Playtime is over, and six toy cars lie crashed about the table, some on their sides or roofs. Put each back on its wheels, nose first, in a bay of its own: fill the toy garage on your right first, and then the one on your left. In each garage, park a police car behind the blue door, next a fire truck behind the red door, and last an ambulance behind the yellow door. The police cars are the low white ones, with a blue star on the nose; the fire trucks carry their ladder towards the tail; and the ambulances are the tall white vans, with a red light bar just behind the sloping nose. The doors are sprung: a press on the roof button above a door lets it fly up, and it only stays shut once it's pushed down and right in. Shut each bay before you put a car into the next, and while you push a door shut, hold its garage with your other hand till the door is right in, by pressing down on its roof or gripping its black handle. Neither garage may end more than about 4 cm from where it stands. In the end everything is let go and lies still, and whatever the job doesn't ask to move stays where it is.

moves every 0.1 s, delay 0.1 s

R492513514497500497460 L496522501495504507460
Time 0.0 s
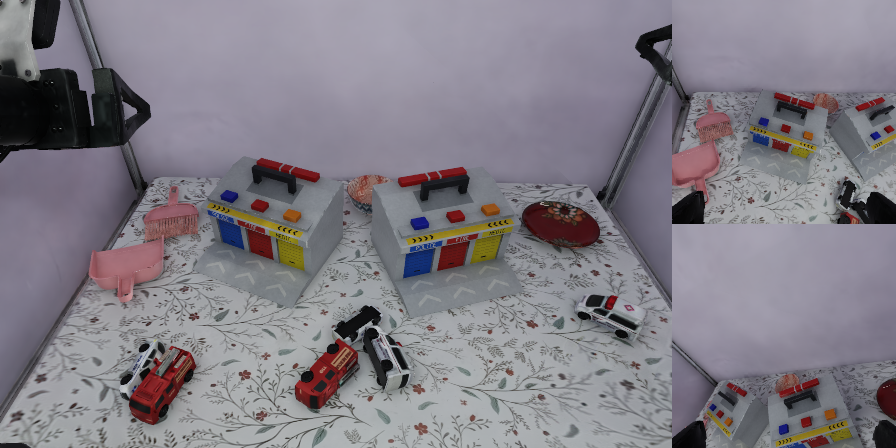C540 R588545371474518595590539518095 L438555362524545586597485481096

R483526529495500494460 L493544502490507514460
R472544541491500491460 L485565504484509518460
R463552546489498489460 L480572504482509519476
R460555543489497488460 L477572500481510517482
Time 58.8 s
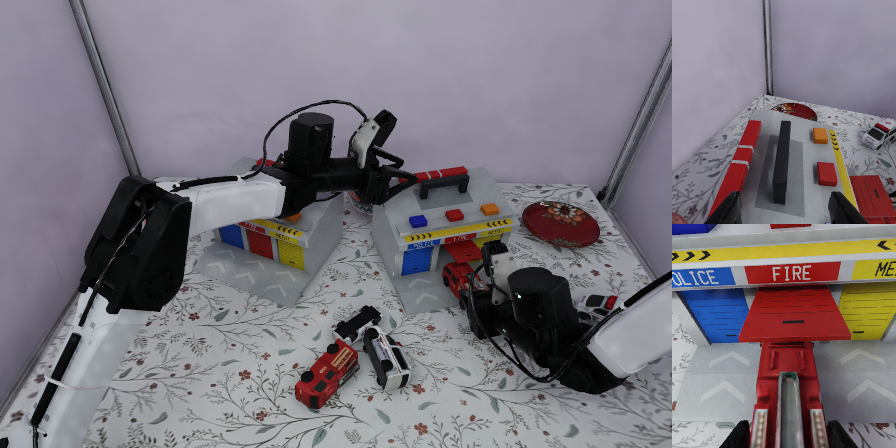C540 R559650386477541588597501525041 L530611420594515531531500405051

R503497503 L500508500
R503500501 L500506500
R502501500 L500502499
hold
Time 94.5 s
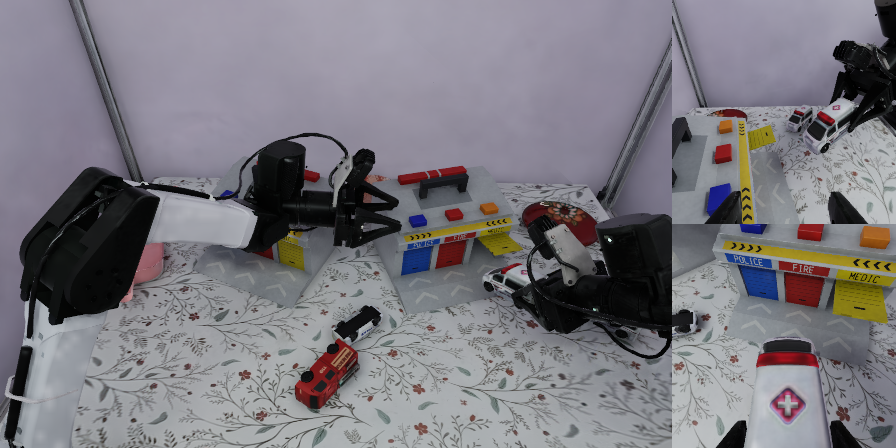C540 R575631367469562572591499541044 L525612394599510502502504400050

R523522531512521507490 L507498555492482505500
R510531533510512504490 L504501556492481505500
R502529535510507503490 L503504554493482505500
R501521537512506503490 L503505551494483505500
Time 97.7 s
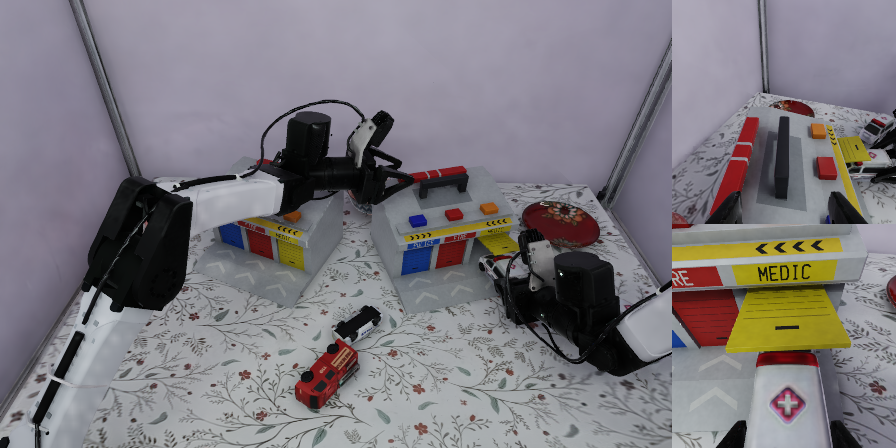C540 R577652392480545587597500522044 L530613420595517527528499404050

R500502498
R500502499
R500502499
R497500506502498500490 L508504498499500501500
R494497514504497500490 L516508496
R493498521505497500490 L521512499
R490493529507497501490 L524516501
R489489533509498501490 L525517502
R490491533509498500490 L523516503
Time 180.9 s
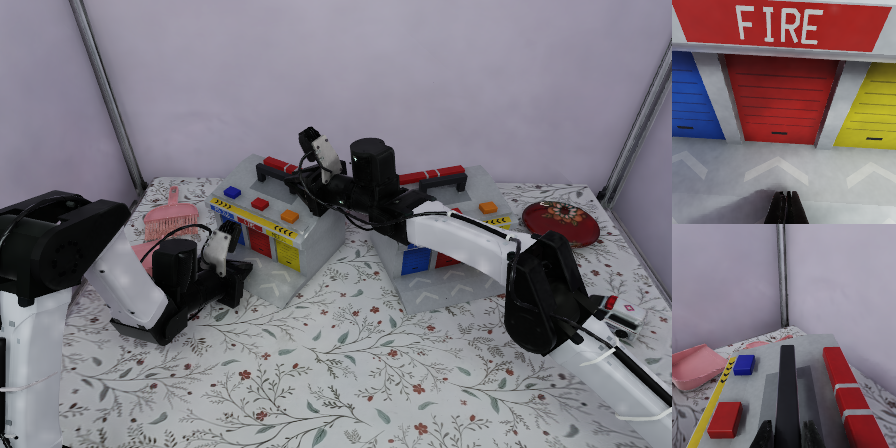C540 R476623430417515554554502584018 L455659404544546577588496452000

R503477506506501505532 L523428465471501519500
R500474505511499506500 L529413474474501517500
R504476492510495504500 L530435491474500517500
R511477484508493501500 L530461504472500518500
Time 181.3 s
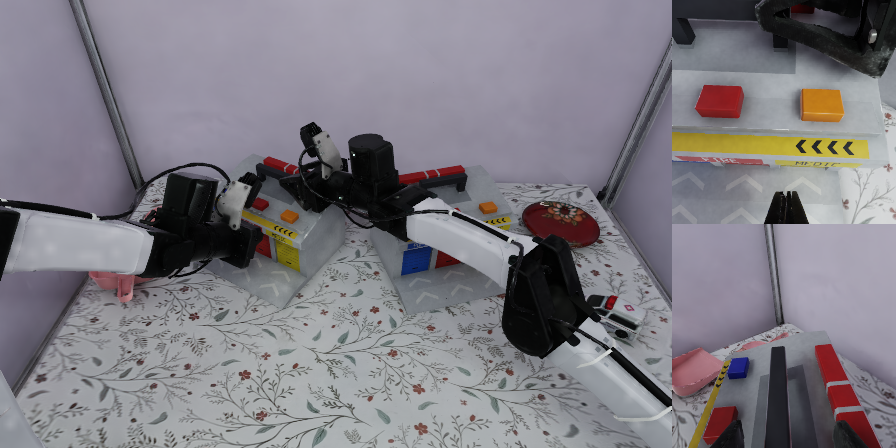C540 R476622431419516556558506582049 L469626403542559569586499448000

R525471478507493497500 L528494523477499516500
R536463477505495494500 L523525535480498513500
R549455489507497491532 L503560513479497513500
R559447499508499489532 L491568494481498512500
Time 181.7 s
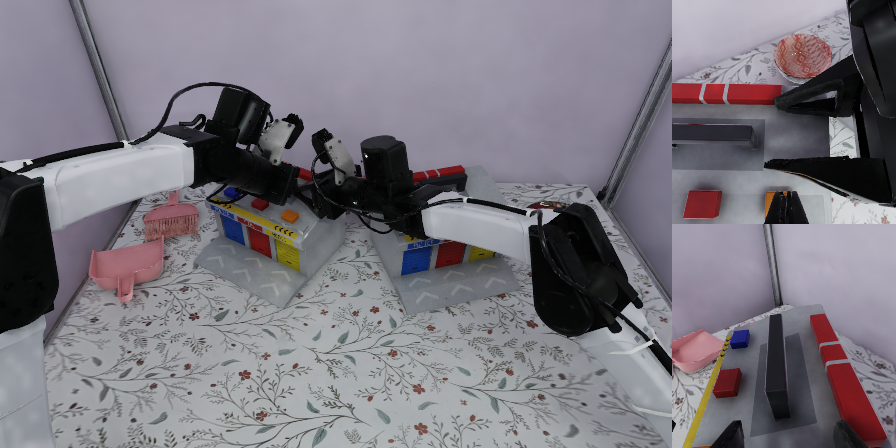C540 R487625426422530555560508580062 L481622416537571560585500448000

R571439510511502486519 L477572467477499514500
R580439514512504484500 L471574455474499516500
R584448510510504482500 L469583450471499517500
R585458505508503480500 L465598443466499520500
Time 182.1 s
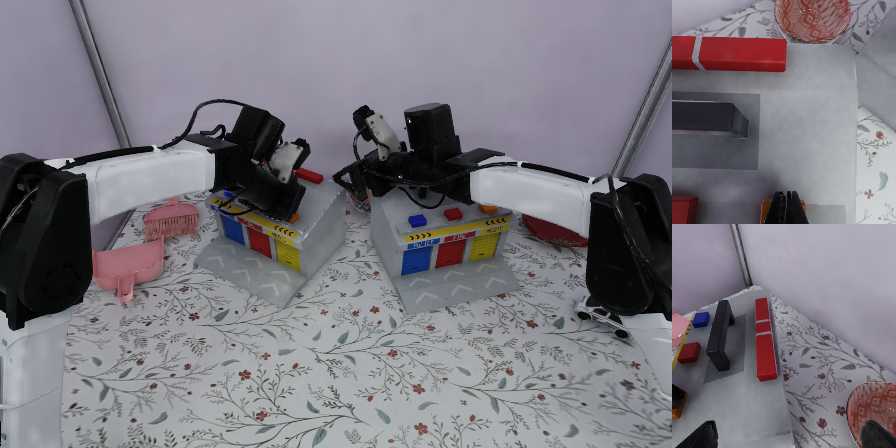C540 R512615432433541562568500573081 L480630415533577555586500448000

R583470497505501478500 L466594445467499520500
R582479491503500477500 L466592445467499520500
R581487484500498476500 L478552466480499512500
R581491479499497476500 L490514487493500504500
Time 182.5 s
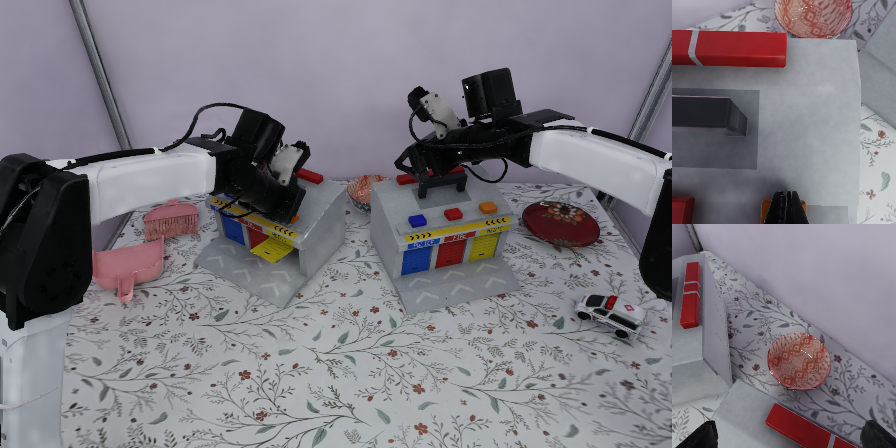C540 R541613433451559564575490566081 L480630415533577555586500449000

R578496473497495477500 L495485497499500500500
R576500469495494477500 L500458506505500496500
R572505465492493478500 L489461489507500495500
R569508462491492479500 L481461474511500493500
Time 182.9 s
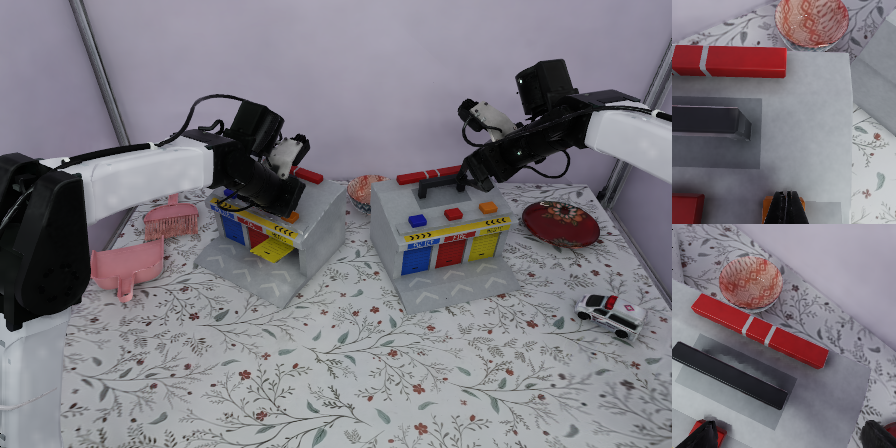C540 R568617426469576557576484563081 L480624416534574557586500449000

R565514456488490480500 L469478452508500494500
R563517452486489482500 L466484444507500495500
R558518449484487484500 L477486465507500496500
R554520446482486485500 L488492485505500497500
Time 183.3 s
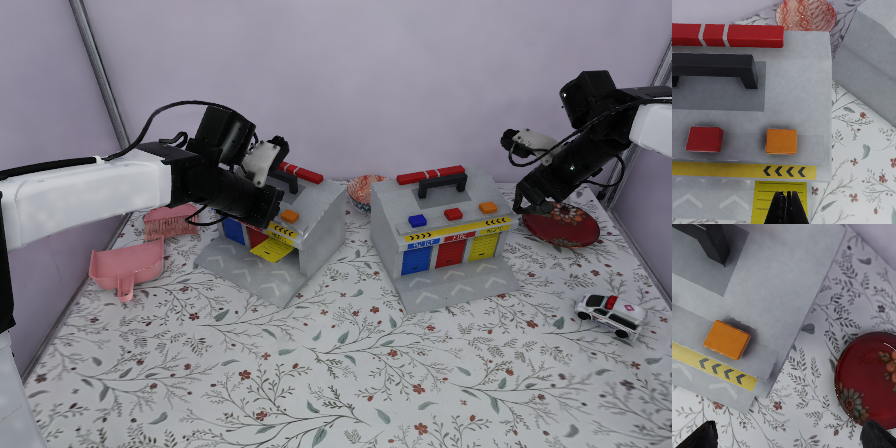C540 R591626412485591538573484566081 L471619399536571561586500448000

R550521442480485487500 L496497499503500497500
R547523438478484489500 L496505501
R542523437477484493500 L495507499
R539522437476484495500 L495507498
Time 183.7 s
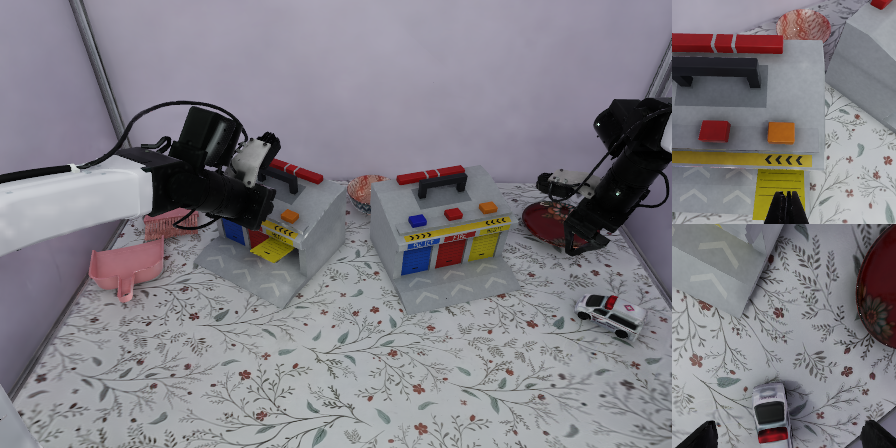C540 R609636394497599511569495572081 L471617399538568563586501449000

R527515451482485500500 L495506498
R517509464488487503500 L497501499
R505503482495488505500 L499497499
R498500492500489506500 L501496499
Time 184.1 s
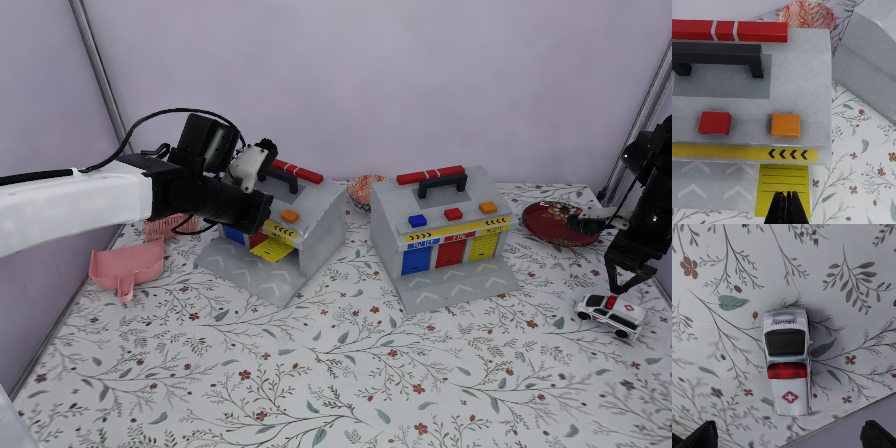C540 R620641380500600491567507573081 L470620399537569562586500449000

R493498499503490506500 L501496499
R492498502504491506500 L500496499
R492497502504491505500 L500496499
R492497503504492505500 L500498499
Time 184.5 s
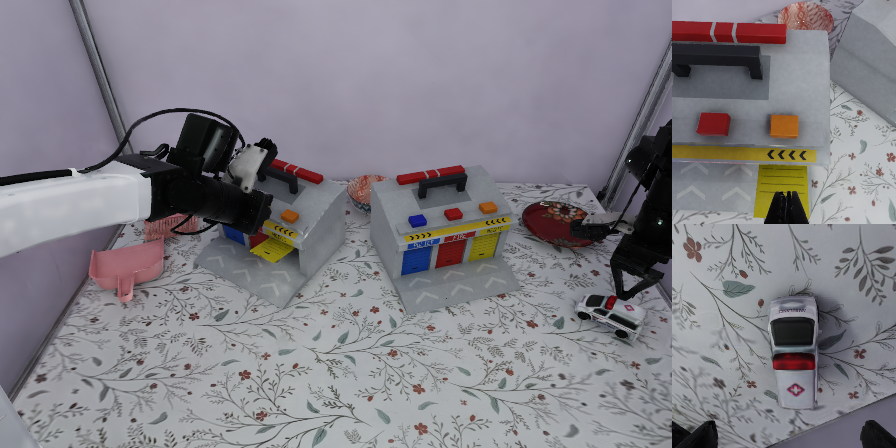C540 R620641379500599489566508575081 L470619399538568563586499449000

R493497503504493505500
R494496504504494505500
R496497505504496503500
R497498505503497502500
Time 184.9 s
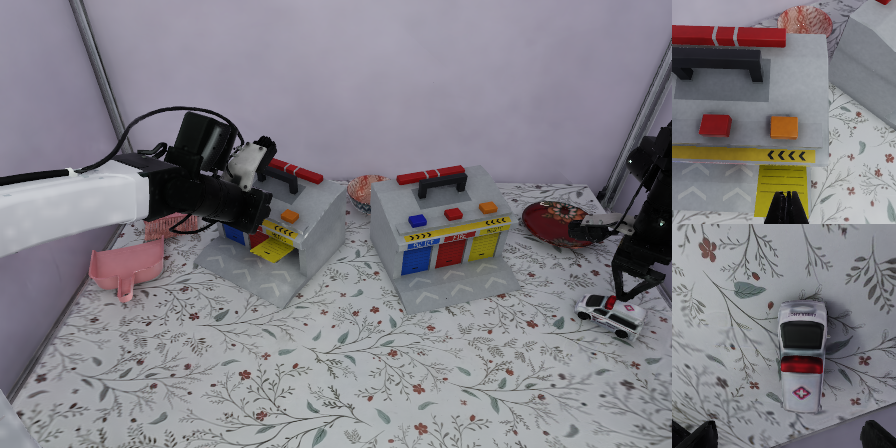C540 R618640379496599490561510579081 L470618399538568563586499449000

R499500503
R500501502
hold
hold
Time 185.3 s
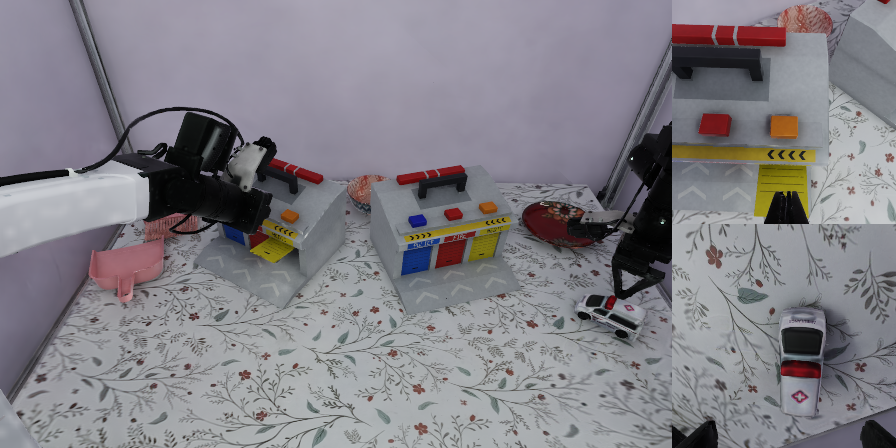C540 R617640380495600492559509580081 L470618399538568563586499449000

hold
R498510512506502497500
R496520524512503494500
R496531522511502494500
R497535517509502494500
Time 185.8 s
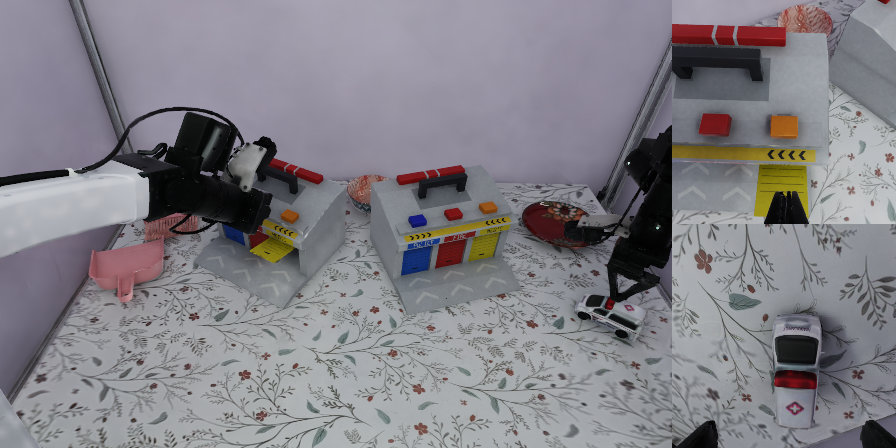C540 R617645382497600496560505580081 L470618399538568563586499449000

R500532513506502495500
R502530510504502496500
R502527509503502496500
R501529506501502497500
